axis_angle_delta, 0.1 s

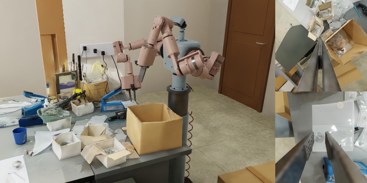R 333 -103 144, 2 38 -92, 100 -7 0, 24. L 457 386 464, 30 -3 -95, -66 -73 -18, 0. Camera 942 1678 899, -32 -88 -34, -94 34 0

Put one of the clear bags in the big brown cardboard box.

right position: -0.1 -0.4 0.5; rotation: 0.24 -0.49 0.84 0.5; gripper: 0.0
left position: 0.0 0.0 0.0; rotation: -0.36 0.43 -0.82 0.1
